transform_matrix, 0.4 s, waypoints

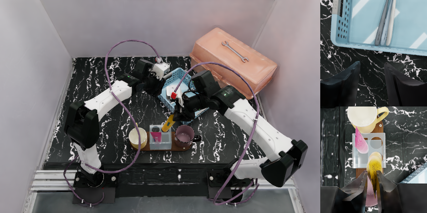R 193 -44 250, -1 80 -61, 100 0 -2, 14. L 396 27 155, 49 -54 -68, -73 -69 1, 37. Camera -170 15 943, 51 0 -86, 0 -100 0
right matrix: 0.014 1.000 -0.013 0.193 0.606 0.002 0.795 -0.044 0.795 -0.019 -0.606 0.250; gripper: 0.014
left matrix: 0.476 -0.728 0.494 0.396 -0.492 -0.685 -0.536 0.027 0.729 0.012 -0.685 0.155; gripper: 0.037

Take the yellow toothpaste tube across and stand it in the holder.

right matrix: 0.014 1.000 -0.007 0.195 0.603 -0.003 0.798 -0.045 0.798 -0.016 -0.603 0.242; gripper: 0.000
left matrix: 0.477 -0.730 0.489 0.396 -0.492 -0.683 -0.540 0.027 0.728 0.017 -0.685 0.155; gripper: 0.036
